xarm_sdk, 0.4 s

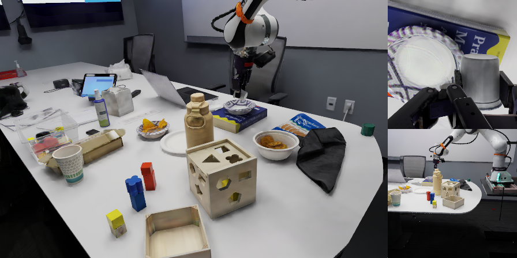R 693 -262 163, 15 -4 -99, -20 98 -7, 40. Camera 78 555 481, 68 -60 -42, -69 -72 -8
arm.set_servo_cartesian([692.9, -262.4, 162.5, -176.1, 8.0, -168.0])
arm.set_gripper_position(386)

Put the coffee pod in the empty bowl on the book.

arm.set_servo_cartesian([753.7, -328.6, 116.8, -173.8, 12.7, -178.4])
arm.set_gripper_position(0)
